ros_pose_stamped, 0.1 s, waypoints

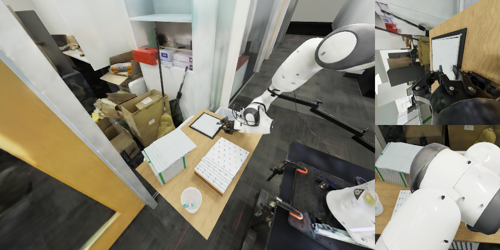R 615 -257 73, 86 -8 -51, -50 4 -86, 40. Camera 389 406 753, 44 -56 -70, -81 -58 -5
pose: {position: {x: 0.6150, y: -0.2569, z: 0.0729}, orientation: {x: -0.587, y: 0.639, z: -0.370, w: 0.332}}
gripper: {position: 0.0400}

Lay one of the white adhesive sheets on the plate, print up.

pose: {position: {x: 0.5533, y: -0.2104, z: 0.1127}, orientation: {x: -0.642, y: 0.594, z: -0.333, w: 0.353}}
gripper: {position: 0.0395}
